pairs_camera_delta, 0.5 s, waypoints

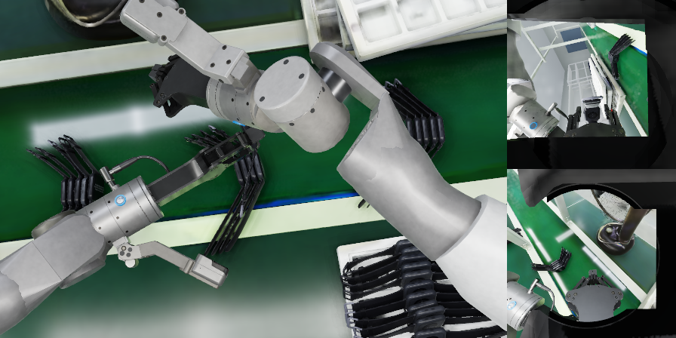R -118 -117 696, -64 -24 73, 51 -84 17, 1. L -2 -36 699, 86 -50 13, -7 14 99, 56. Camera 847, -7 -22 -97

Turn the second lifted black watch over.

R: position x=+0 y=+0 z=+0 grip=-1 | L: position x=+1 y=-2 z=+0 rotation rx=+0.2 ry=-0.1 rz=+0.2 grip=-29
